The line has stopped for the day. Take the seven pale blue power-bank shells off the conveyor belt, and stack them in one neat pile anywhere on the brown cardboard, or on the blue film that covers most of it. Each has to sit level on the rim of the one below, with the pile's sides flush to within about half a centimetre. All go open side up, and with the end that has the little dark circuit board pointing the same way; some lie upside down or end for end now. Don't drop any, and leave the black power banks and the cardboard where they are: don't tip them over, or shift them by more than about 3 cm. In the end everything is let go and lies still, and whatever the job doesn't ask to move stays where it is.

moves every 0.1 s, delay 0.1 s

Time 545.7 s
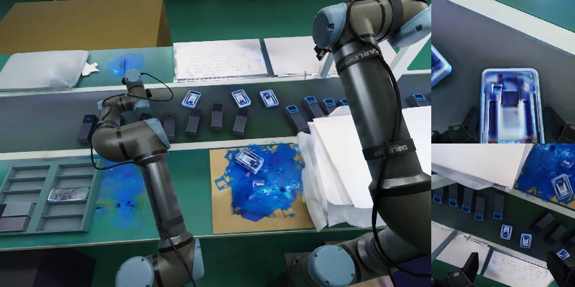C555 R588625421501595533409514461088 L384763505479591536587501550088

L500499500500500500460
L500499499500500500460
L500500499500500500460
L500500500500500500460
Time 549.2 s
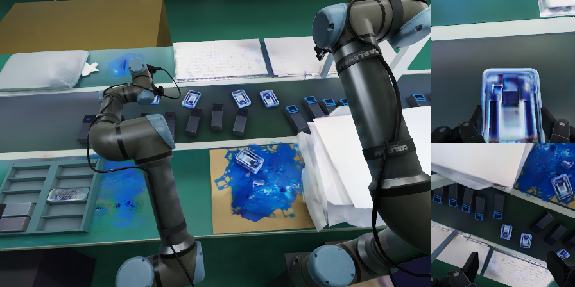C555 R588625421501595533409514461088 L414744496499594535600504495074

L588500463495536501490
L591500458495538500490
L593500451496539500490
L592500446496541499490
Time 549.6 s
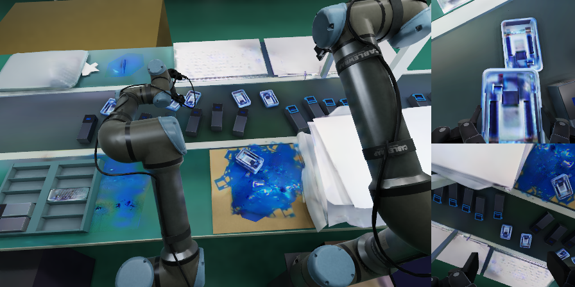C555 R588625421501595533409514461088 L446744483512596526587502451074

L590500440497541499490
L586499436498541498490
L582498432499541497490
L577498430499540496490
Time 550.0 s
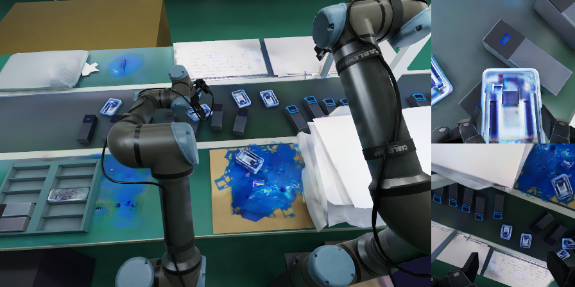C555 R588625421501595533409514461088 L478743463525596513552499414074

L571498429499539496490
L564498429500536495490
L557497430500534495490
L550497433500531494490
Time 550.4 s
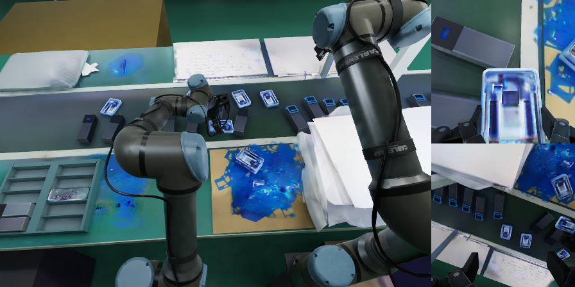C555 R588625421501595533409514461088 L504743438533594499506497400074

L544498438500529495490
L536498444501525495490
L530498452501521495490
L523498461500517496490
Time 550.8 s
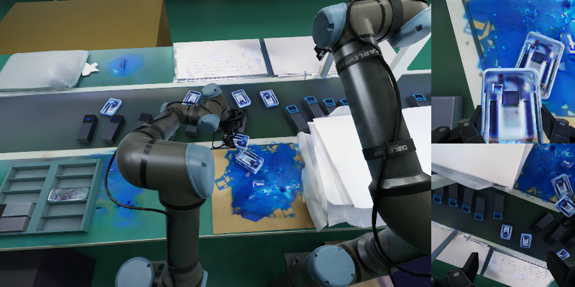C555 R588625421501595533409514461088 L520742417537592487471498404074

L517499471500513497490
L510500482500508498490
L505500491500503499490
L502500498
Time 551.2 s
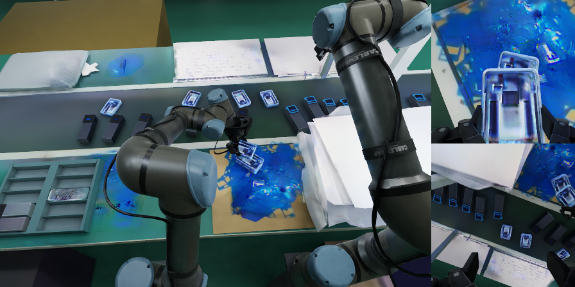C555 R588625421501595533409514461088 L526741407538591482458500409074

hold
hold
hold
L509507493500507500490
L525519479500519500490
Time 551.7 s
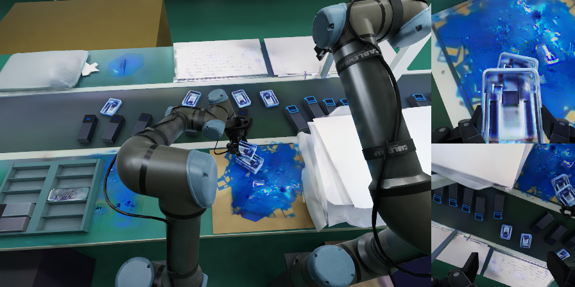C555 R588625421501595533409514461088 L526741406538591482457500410074

L531525473500524500490
L521517481500516500490
L506506494500505500490
hold
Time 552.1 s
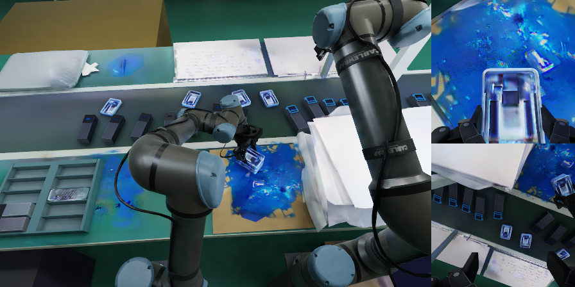C555 R588625421501595533409514461088 L535747400533591474438500421074

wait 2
L500502500
L500503500
L500504500
L500504500
L500504500
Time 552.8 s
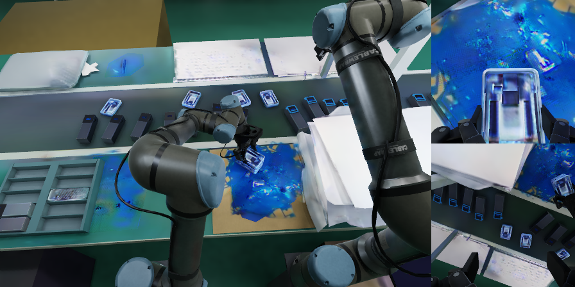C555 R588625421501595533409514461088 L535748400533591474438500421074

L500504499
L500502499
hold
hold
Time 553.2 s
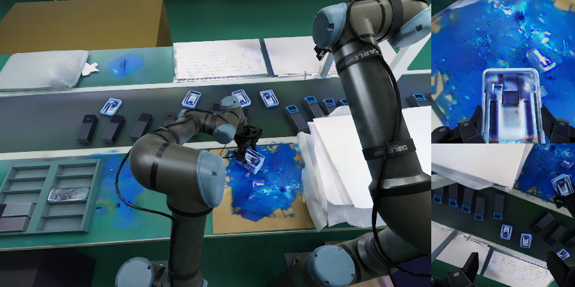C555 R588625421501595533409514461088 L535749400533591474438500421074

hold
L499500499500500500514
L499500499500500500514
L500500500500500500514
L500499501500500500510
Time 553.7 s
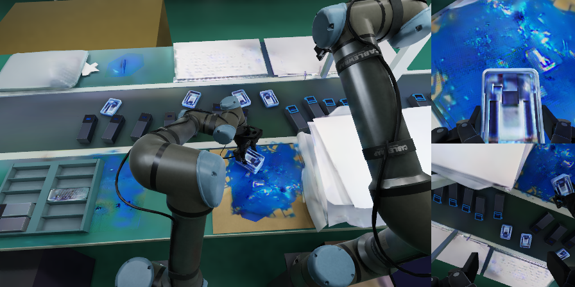C555 R588625421501595533409514461088 L535749399533591474438500421082

L500493501500496500500
L500487501500493500500
L500482501500491500500
L500484501500492500500
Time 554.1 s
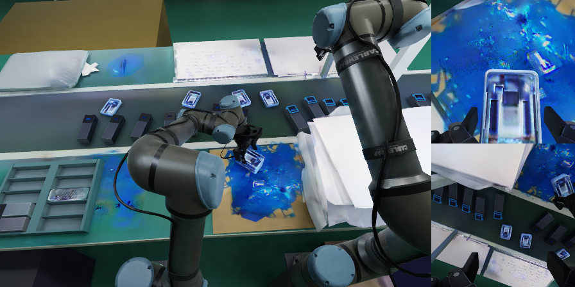C555 R588625421501595533409514461088 L535747400534591476443500418088

L500485500500492500500
L500485500500492500500
L500483500501491500500
L500485501501492500500
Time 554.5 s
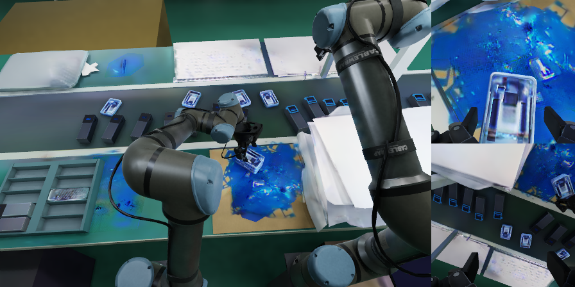C555 R588625421501595533409514461088 L535741400536591479451499413088

L500490501500495499500
L500496501
hold
hold
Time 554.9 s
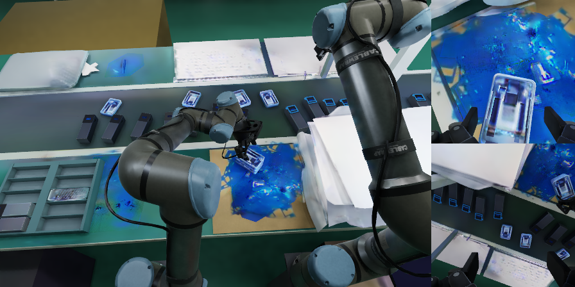C555 R588625421501595533409514461088 L535738400538591481456500410088

hold
L500500502501499501500
L500501506501498501500
L501502512501495502500
L502503518501493503500
L501505525501489505500
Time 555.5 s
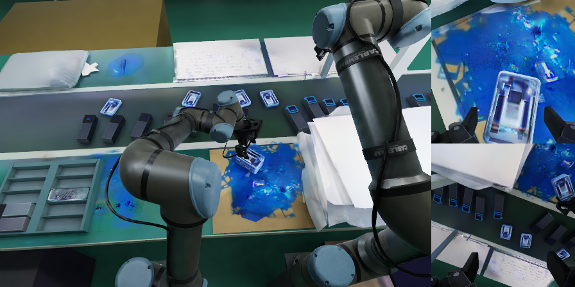C555 R588625421501595533409514461088 L535738403537592484460500408088

L502506530501487506500
L502507535501484506500
L503508540502482506500
L503508544503480506500
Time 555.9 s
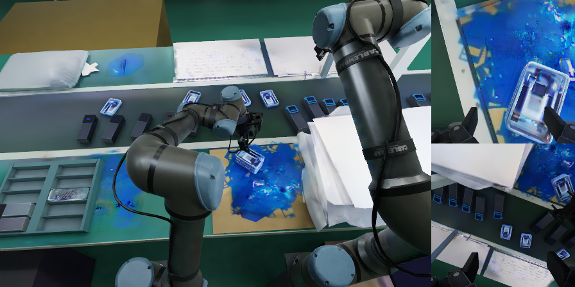C555 R588625421501595533409514461088 L535740414532594491476499403088

L504509548504478506500
L503508550505476506500
L503509553505474505500
L503508555506473504500
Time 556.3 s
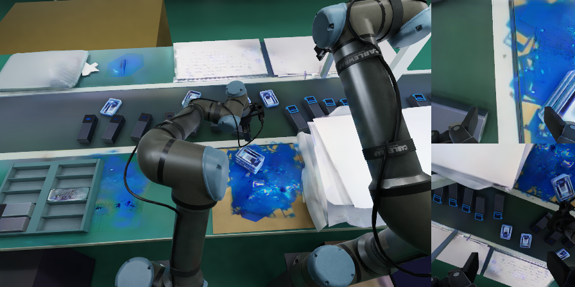C555 R588625421501595533409514461088 L535742432526597505505504400088

L504508556507471502500
L504507556508470501500
L504507556508469500500
L503506556508469499500
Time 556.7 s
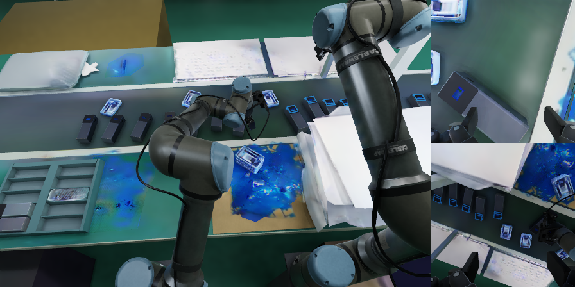C555 R588625421501595533409514461088 L535744453518596522540513409088

L503505554509469498500
L503504551510469496500
L503504549511470495500
L502503546511470493500
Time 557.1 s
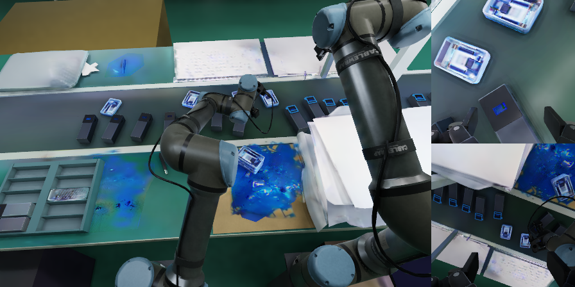C555 R588625421501595533409514461088 L535745473509592538572521434088

L501502543511471492500
L501502539511472491500
L501501536511474491500
L501501532511476491500
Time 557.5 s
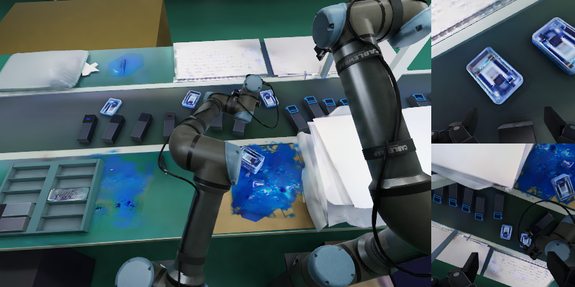C555 R588625421501595533409514461088 L534745489500585553592520468088

L501501528510478490500
L500501524510480490500
L500501521509482491500
L500501517508484492500
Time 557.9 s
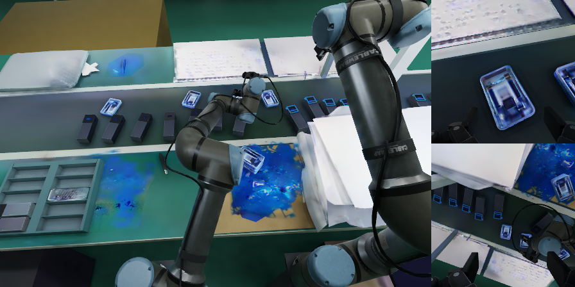C555 R588625421501595533409514461088 L534745499493577564599511497088

L500501514507487493500
L500501510506490494500
L500501507504493495500
L501502503502496497500
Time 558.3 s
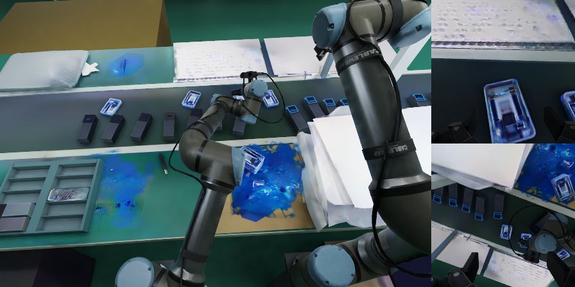C555 R588625421501595533409514461088 L533744504489572569599502513088

L501502501
L501503500
L501503500
L501503499
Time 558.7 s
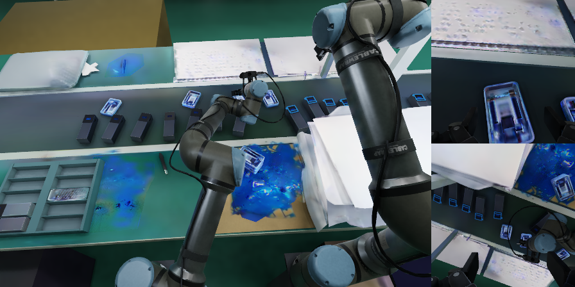C555 R588625421501595533409514461088 L533744505489571570599500516088

L501503499
L501502499
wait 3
L499511503500496500500
L497533508500488500500
L495552511500482500500
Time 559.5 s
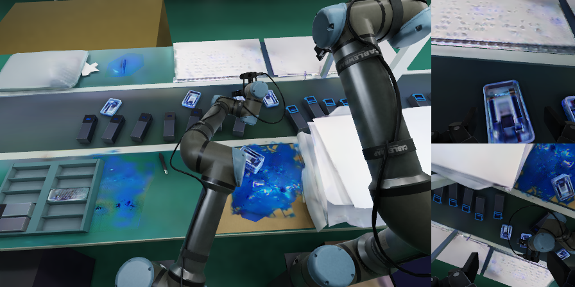C555 R588625421501595533409514461088 L533747505486571569598500519088

L495548508500483500500
L497526503500491500500
L499506501
hold
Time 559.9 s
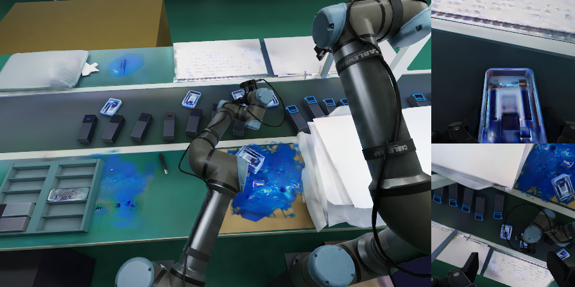C555 R588625421501595533409514461088 L531762507475571566594501535088

L500498501
L500498501
L500498501
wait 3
L500500500500500500460
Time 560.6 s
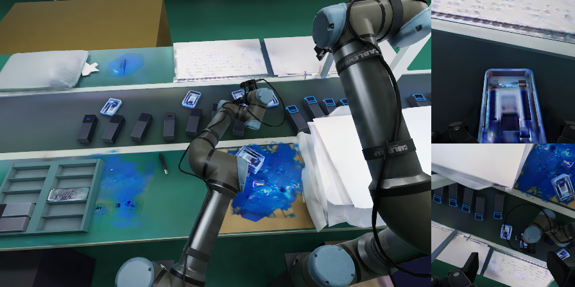C555 R588625421501595533409514461088 L532761508475571566594500535088

L500500499500500500460
L500500499500500500460
L500500499500500500460
L500500499500500500460
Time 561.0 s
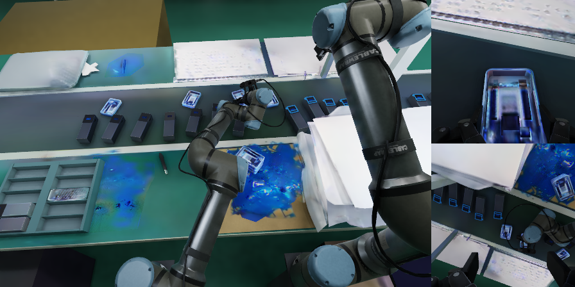C555 R588625421501595533409514461088 L532761508475571566594500535074

L500500499500500500460
hold
hold
L502483498
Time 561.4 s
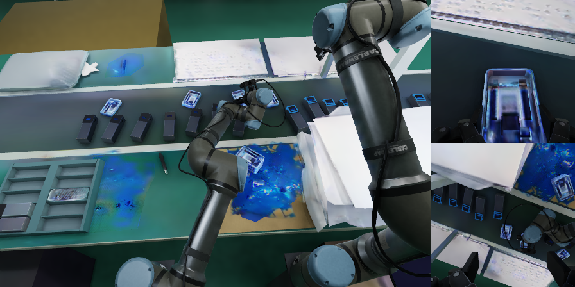C555 R588625421501595533409514461088 L531761507475571566594500535074

L504451492
L504437489
L503456492
L501485498
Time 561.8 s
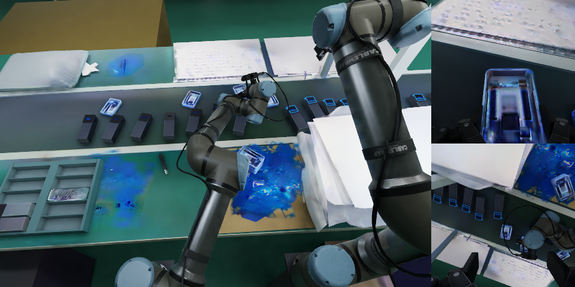C555 R588625421501595533409514461088 L532747505475571566594501535074

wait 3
L503499496
L511499483499498499490
L522497464498496498490
L531493444497493498490
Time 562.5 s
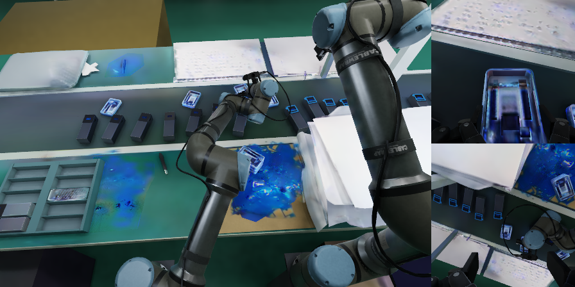C555 R588625421501595533409514461088 L535745501475572565593500536074

L536491426496492498490
L536490409496491498490
L532489396497490498490
L524488385498489500490
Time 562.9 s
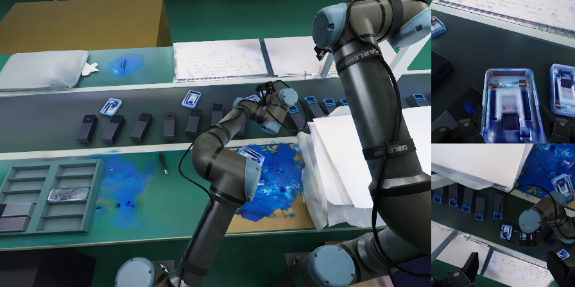C555 R588625421501595533409514461088 L548743474470575559589500545074

L515488380499489501490
L504488378501490502490
L495489382502491502490
L486489390503492502490
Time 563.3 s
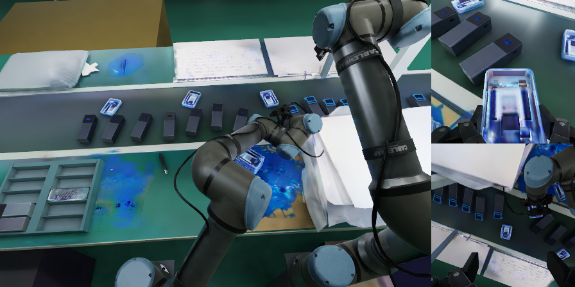C555 R588625421501595533409514461088 L555739431462575554582501557074

L481490403503493502490
L478492420504494502490
L481494441503496501490
L487497463502498501490
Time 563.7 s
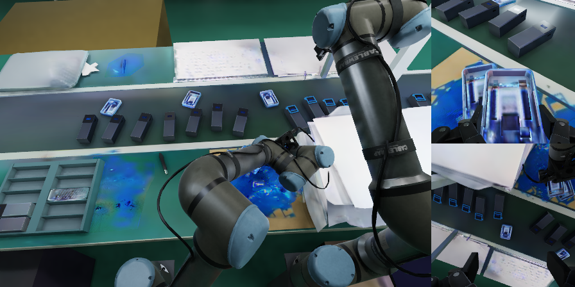C555 R588625421501595533409514461088 L550736397455572553577501564074

L494498484
L498499496
hold
hold
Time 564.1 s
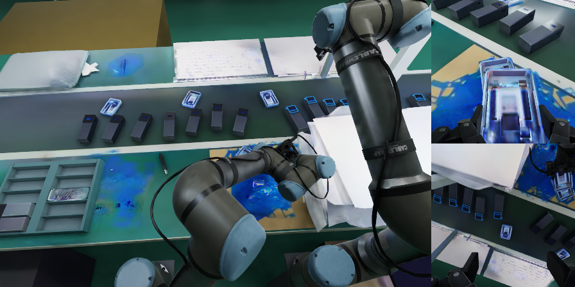C555 R588625421501595533409514461088 L548735390454571553576501565074

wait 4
L487507512500493500490
L461519533500482500490
L450524541500477500490
L466517527500485500490
L490506508500495500490
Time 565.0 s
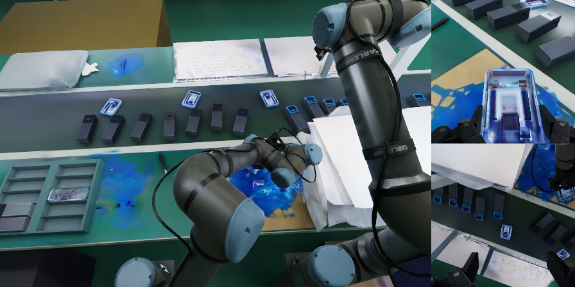C555 R588625421501595533409514461088 L535741400445571543562501578074

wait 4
L501502500
L500503499
L500503499
L500503499
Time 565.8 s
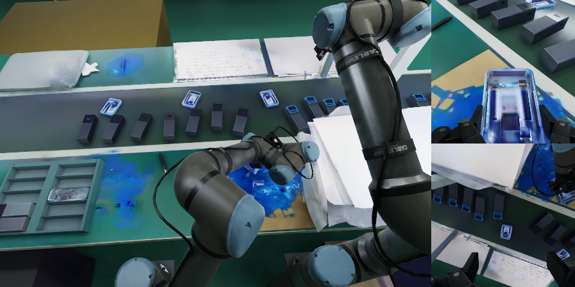C555 R588625421501595533409514461088 L534742401444571542561501579074

L500504500
L500504499
L500503499
hold
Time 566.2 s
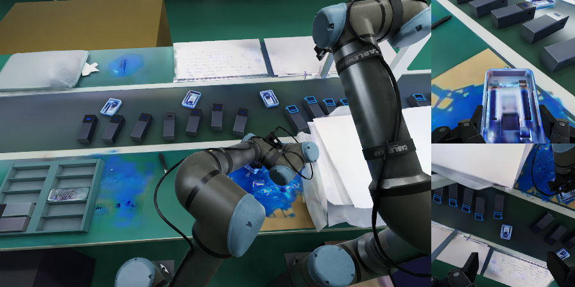C555 R588625421501595533409514461088 L534743401444571542561501579074

hold
hold
L500501499500500500514
L500501499500500500514
L500500500500500500514
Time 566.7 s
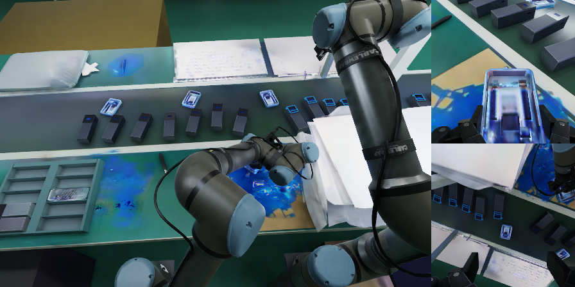C555 R588625421501595533409514461088 L534743401444571542561501579076

L500499500500500500511
L500493501500501500500
L500487501500503500500
L500481501500504500500
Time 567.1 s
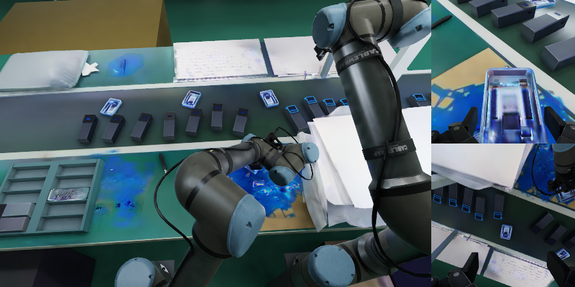C555 R588625421501595533409514461088 L534742400444571542561501579088

L500481501501505500500
L500481501501504499500
L500482501501504499500
L500481501500504500500
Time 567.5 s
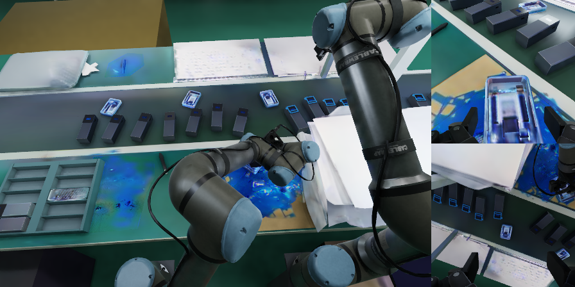C555 R588625421501595533409514461088 L534736401447571546566501576088

L500481501500504500500
L500481501500505500500
L500481500500504499500
L500488500
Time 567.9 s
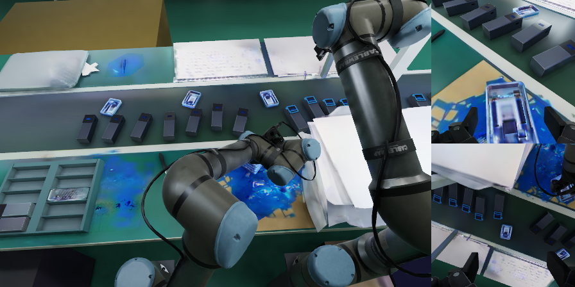C555 R588625421501595533409514461088 L534730401449571548570501572088

L500493501
L499498501
L499499501
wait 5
L504501504
L514507515498502496500
L530515533495505492500
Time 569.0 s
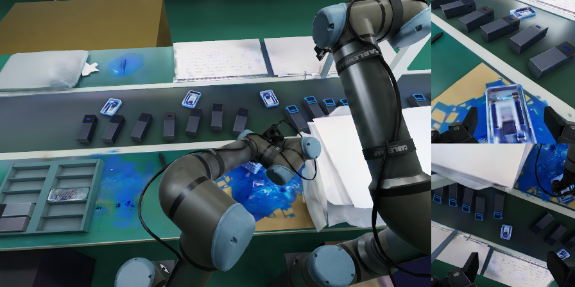C555 R588625421501595533409514461088 L535728402451572549571500571088

L545523551492508487500
L558527567491512484500
L566529580492515481500
L570528591495520479500
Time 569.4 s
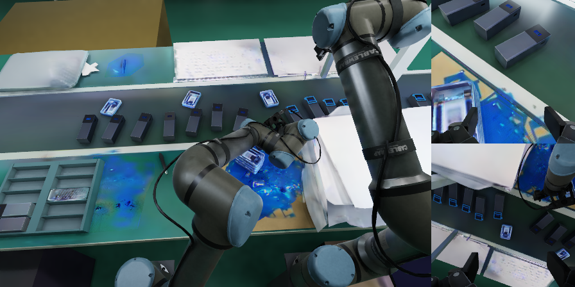C555 R588625421501595533409514461088 L550736421469583547578493563088

L569525598499523478500
L564519600503526478500
L556512597506527479500
L546505590510527481500
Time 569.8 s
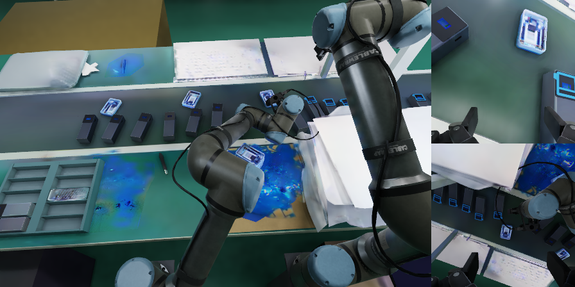C555 R588625421501595533409514461088 L573743457507586551588470538088

L535501580513526484500
L524498566515524487500
L515496551514520490500
L508496536512515493500
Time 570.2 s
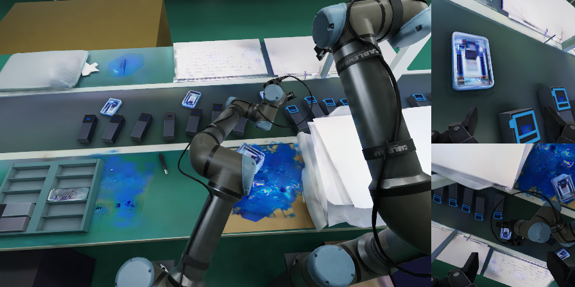C555 R588625421501595533409514461088 L585743485540572557587450502088

L504498522508509496500
L502501509503504498500
L501502502
L500502500
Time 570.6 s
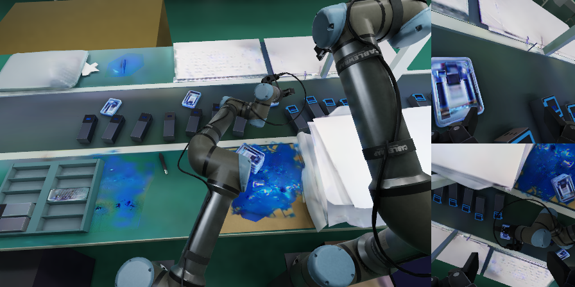C555 R588625421501595533409514461088 L586742493550564558583446488088

L500503500
L500503500
L500502500
hold
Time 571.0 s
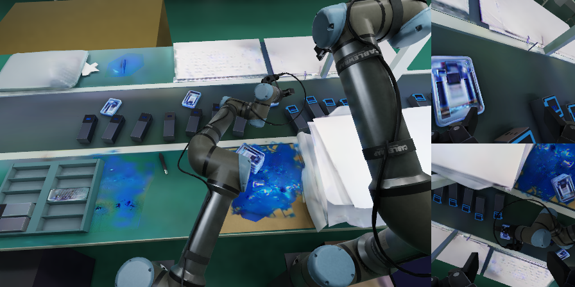C555 R588625421501595533409514461088 L586742493550565558583446488088

hold
L501506502500500500460
L502511503500500500460
L503515505500500500460
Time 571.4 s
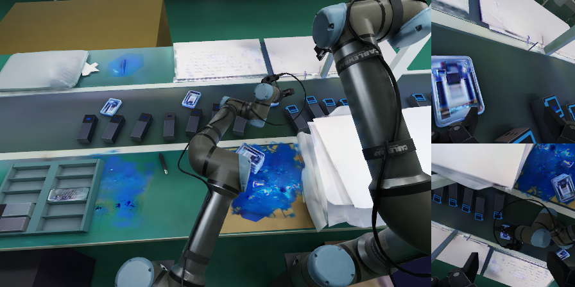C555 R588625421501595533409514461088 L586743493550565558583446488079

L504515504500500500460
L504515505500500500460
L504515504500500500460
L504515504500501500468
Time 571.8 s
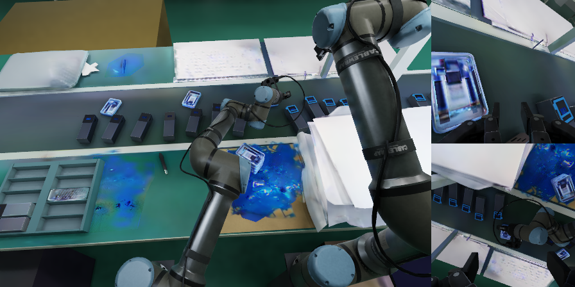C555 R588625421501595533409514461088 L587748495550565558583446488024

L504515504500501501485
L504515503500500501492
L503516503
L503517501
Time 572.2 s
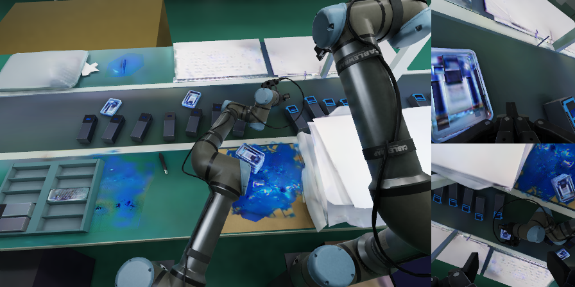C555 R588625421501595533409514461088 L588754497550565558584446488000

L503515501
L502509500
L501503499
hold
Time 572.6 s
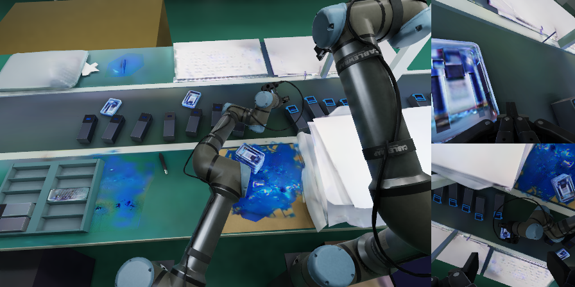C555 R588625421501595533409514461088 L588758498549565558584446489000

hold
L495496499
L489495498
L484496498
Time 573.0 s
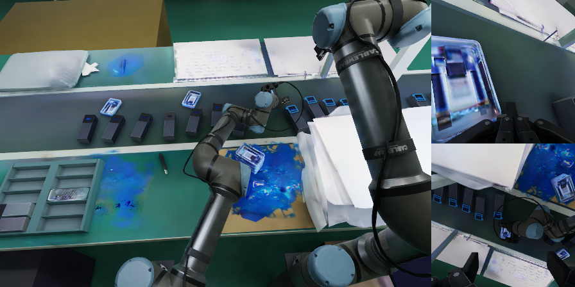C555 R588625421501595533409514461088 L588759497549565558584447489000

L482497499
L483498499
L483498498
L485497499
